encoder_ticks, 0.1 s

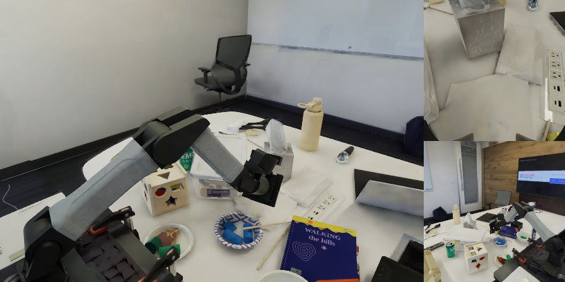R joints -12 152 99 14 -20 -15, 604 -78 77, 79 19 -59, 23 -97 -1, 58. Camera -23 -464 656, 64 63 -45, 70 -72 -2
1913,3775,3174,2210,1818,1877,58

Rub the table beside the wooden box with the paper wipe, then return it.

1916,3813,3209,2212,1821,1880,57
